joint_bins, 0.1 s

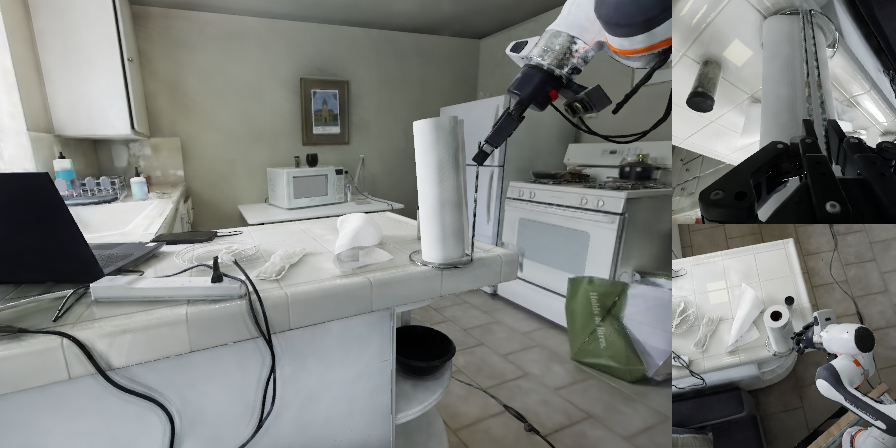R joints 11 -38 -15 -152 7 147 -31, 473 -3 213, 52 21 -83, -37 93 1, 16. Camera 226 655 238, 68 -70 -22, -73 -69 -3

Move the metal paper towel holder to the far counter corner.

127 128 129 129 128 127 128 1
